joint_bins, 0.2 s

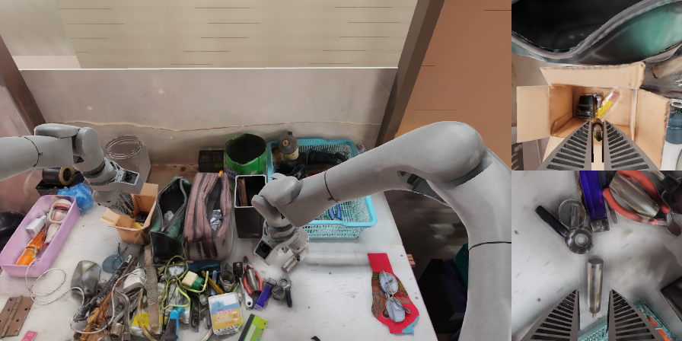R joints 24 -19 -133 -106 14 -33 54, 515 -119 58, 22 -21 -95, 67 74 -1, 39. L joints -28 41 150 -66 -38 -2 -47, 645 375 103, 22 -4 -97, -97 13 -22, 13. Camera -16 -8 883, 73 -1 -68, -1 -100 0

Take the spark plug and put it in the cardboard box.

128 128 128 128 128 128 128 86 134 126 127 132 128 127 131 1
